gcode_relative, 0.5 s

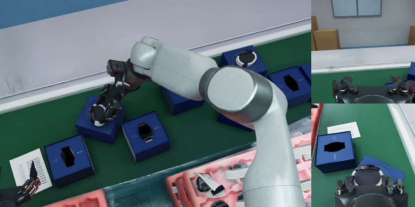R 649 -37 107, 4 56 -83, 100 -9 -1, 65. L 528 214 165, 95 -13 -28, -14 -99 1, 89. Camera 99 -49 1036, 49 -16 -86, -32 -95 0

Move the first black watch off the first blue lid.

T1 G91 G1 X-5.6 Y0.8 Z-11.0 A0.1 B-0.2 C8.6 S50.8
